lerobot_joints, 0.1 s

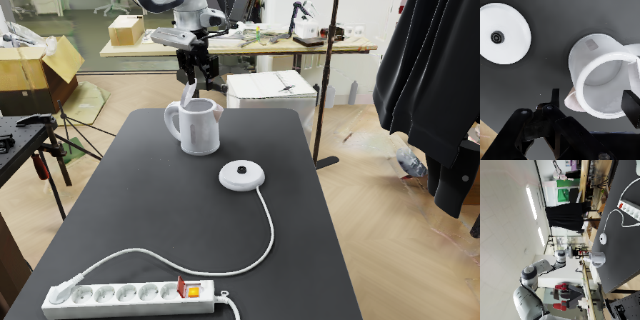R joints 11 38 12 -97 -7 138 -27, 643 266 247, 6 6 -100, -78 63 -1, 68. Camera 742 -710 624, 1 84 -55, 100 -2 0
{"j1.pos": 11.4, "j2.pos": 37.6, "j3.pos": 11.8, "j4.pos": -97.4, "j5.pos": -6.6, "j6.pos": 138.0, "j7.pos": -26.8, "grip.pos": 77}

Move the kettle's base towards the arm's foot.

{"j1.pos": 10.6, "j2.pos": 39.7, "j3.pos": 10.9, "j4.pos": -96.3, "j5.pos": -5.4, "j6.pos": 140.5, "j7.pos": -24.6, "grip.pos": 78}
